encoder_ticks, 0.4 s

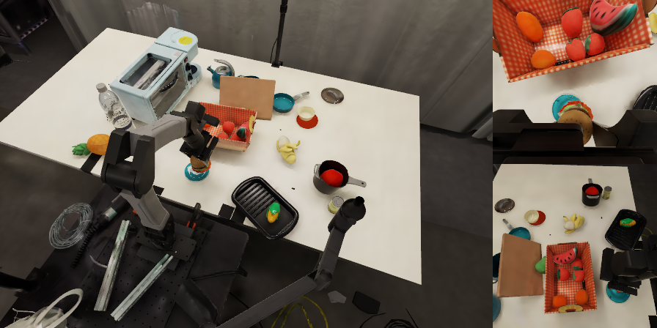R joints 4 94 61 -40 3 10, 305 19 92, 29 -4 -95, -12 -99 0, 61. Camera -144 -339 918, 51 19 -84, 34 -94 0
2093,3114,2740,1591,2087,2167,61

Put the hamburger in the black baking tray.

2079,3088,2754,1549,2084,2163,55
